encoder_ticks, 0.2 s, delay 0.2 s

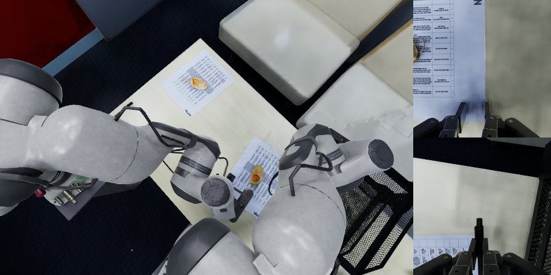R joints 21 38 -30 -105 27 135 -30, 634 -372 55, 0 0 -100, 10 -99 0, 11. L joints -33 35 -21 -119 26 160 10, 345 -204 15, 5 -15 -99, -99 -10 -4, 29. Camera 340 -113 852, 14 12 -98, 67 -75 0
2287,2485,1710,850,2357,3589,1706,11,1676,2448,1810,688,2348,3864,2166,29

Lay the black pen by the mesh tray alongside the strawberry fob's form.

2287,2485,1710,850,2357,3589,1706,0,1719,2463,1798,709,2345,3850,2234,28
